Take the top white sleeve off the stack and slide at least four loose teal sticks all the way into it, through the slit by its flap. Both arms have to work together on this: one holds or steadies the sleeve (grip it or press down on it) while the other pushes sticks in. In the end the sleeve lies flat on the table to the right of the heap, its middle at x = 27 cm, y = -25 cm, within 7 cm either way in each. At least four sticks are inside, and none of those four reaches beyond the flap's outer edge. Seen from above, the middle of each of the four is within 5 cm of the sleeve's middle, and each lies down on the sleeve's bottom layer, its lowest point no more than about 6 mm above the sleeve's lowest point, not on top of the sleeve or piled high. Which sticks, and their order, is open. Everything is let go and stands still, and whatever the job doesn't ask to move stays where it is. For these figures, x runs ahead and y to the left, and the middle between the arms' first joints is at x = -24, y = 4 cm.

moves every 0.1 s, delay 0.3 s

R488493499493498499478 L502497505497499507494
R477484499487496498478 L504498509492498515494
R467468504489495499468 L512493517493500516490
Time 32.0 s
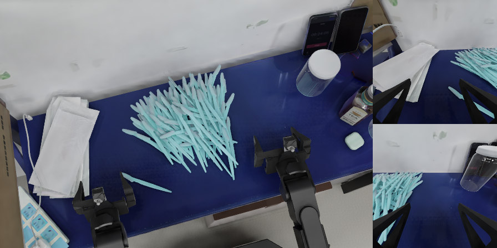C573 R555786334479537590597500522099e593784221 L442784304477535591597503524099e461783185

R464461507491495500480 L515490520493501516494
R463471503489495501472 L514494517492500515490
R466479502488496500483 L513497517492500515494
R466485502488496500483 L513499517492499515490
R465490502488495500492 L513499518491499515494
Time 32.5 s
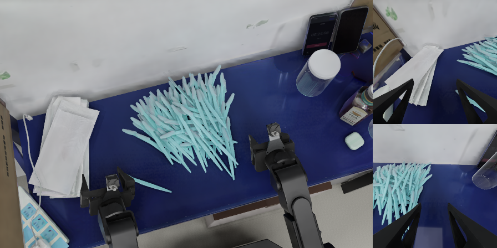C573 R544783332476561575596502529050e588784231 L442781308462538584591533526085e460784192

R466499502486495499487e483492534 L513501519490500515490
R466504502485496498491e486490534 L511501520491500516493
R469514507489495499491 L509504519490499514490
R475523512492497500500 L509508519490499512494
R482525507492499500500 L508506516493500509500
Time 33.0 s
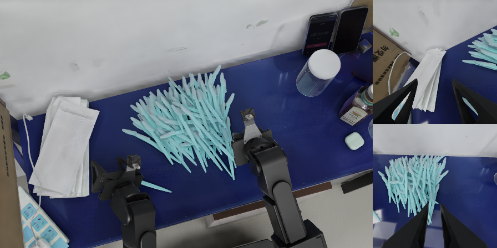C573 R529780332473579555594508534022e578782246 L445778315447536577575562523069e459783204

R486516505496499500500e501496512 L506510517490499510500
R489508506e507495512 L504512520488498514500
R497503506 L505515527487498513500
R505501505 L503519528486497513500
R504497504 L501524529484497513500
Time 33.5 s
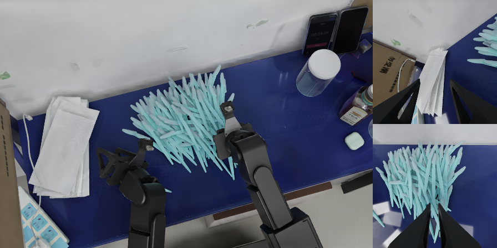C573 R519789334471584545592512536015e574780253 L446779322436534569559579516061e459781215

R503497504 L499528529483496512500
R503497504e511496510 L497528529484496512495
R503497504e512495511 L498528527484496511495e500479542
R504497504 L499522517488497508500e498483530
R499498501 L494514513493500505500
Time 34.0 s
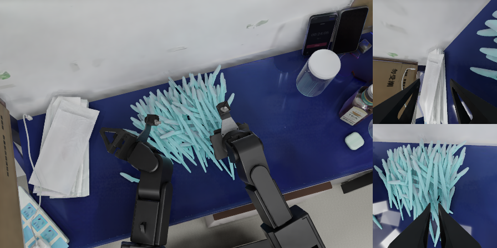C573 R519790335471585545592512537015e576779254 L445786336424533556539592500060e459776232

R498499500 L490512509495500503500
L489508510496499503500
Re508497507 L490504509497499502500
R498499500e509496507 L492504507497500502500
L494505505
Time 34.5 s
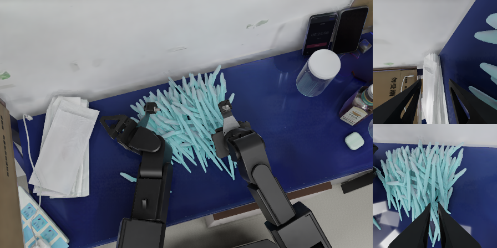C573 R520790336472585545592511537015e579778257 L442793344418531548530595489055e459769245

R502500500 L494505505
R501500500 L494504505498499501500e494491510
L494503505497499501500e494490511
L493500505497501504500
Re507498504 L494502501
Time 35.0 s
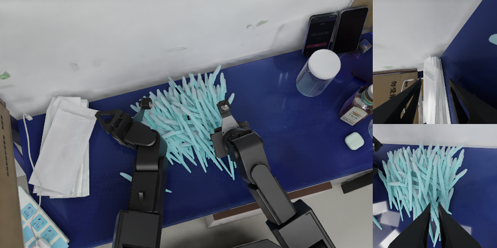C573 R519789336472585545592511537015e580778258 L438794347418532547529595487055e458766248

Re506498504 L496503499
L497502499
L497501500
L497501500
L497500500
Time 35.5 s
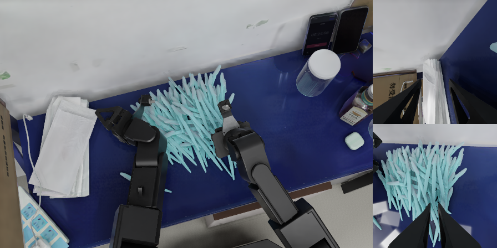C573 R520790336472585545592511537015e582777259 L438794349418532547529595486055e457764251

L497499500
L497500499
L497500499
hold
hold
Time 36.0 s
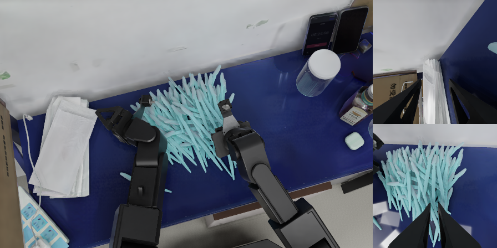C573 R520789336472585545592511536015e582777259 L438794349418532547528595485055e457764251

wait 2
L494500503
L488500506
L483500507
L481500507
L483503505
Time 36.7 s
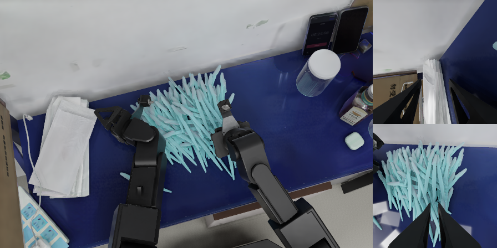C573 R520789336472585545592511537015e582777260 L437795350418531547527595484055e456763252

Re507497505 L483504504
Re507497505 L489503502
R502500501 L494502499
L499499498503498501487
L500495497505498505487
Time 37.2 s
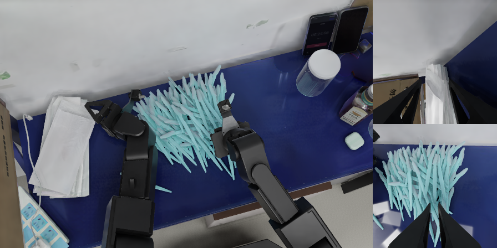C573 R519790336472585545592512536015e583776260 L430794354418530548525595484055e454759256

L503496497503500507481
L507497498503501507488
L507497497504500507481
Re506497505 L507500496503500507488
Re507496506 L507500497503500507485
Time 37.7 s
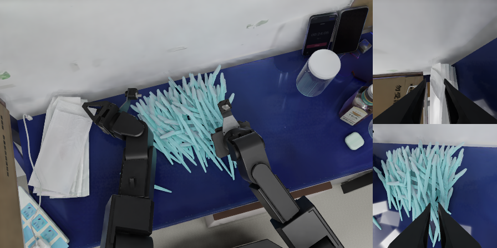C573 R520790336472585545592511537015e584776261 L429790354415520548518598492033e454758256

L507499497503501507491
R503499502 L507502498501501504490
L507503499e501498502
L505505499e500498502
L506501501
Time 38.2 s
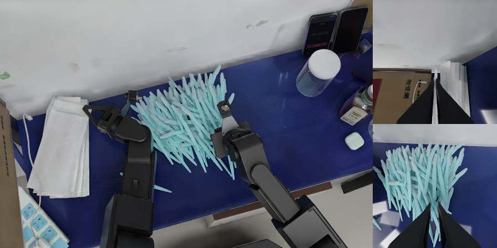C573 R520790336472585545592511537015e585775262 L428786352413503549503600499002e454758257

L503500501
L515497494500508500500
L528496485500516499500
L523496484504513499500
L523500481503513499500
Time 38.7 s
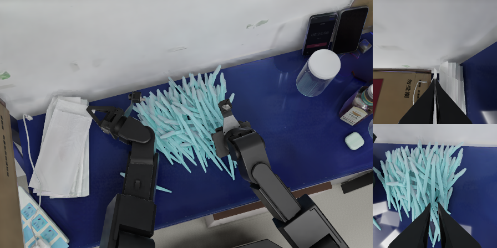C573 R520790336472585545593511536015e585775262 L431787352414504550503600498001e454759256

Re506496506 L531495483501517500500
Re507496507 L524492486503512499500
L522500481501513499500
L529499480500518500500
R496504502 L531499472501520499500
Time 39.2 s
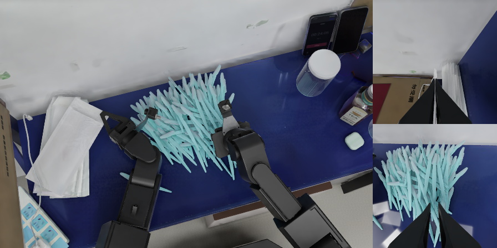C573 R520790336472585545592511536015e586775263 L441783346428501570501600500001e446766242

R494508505 L529501471500520499500
R495510504e502496506 L527499473501521499500
R495511501e502496506 L524499473501521498500
R497507499 L520502471499520498500
R502506501 L519503470499520499500
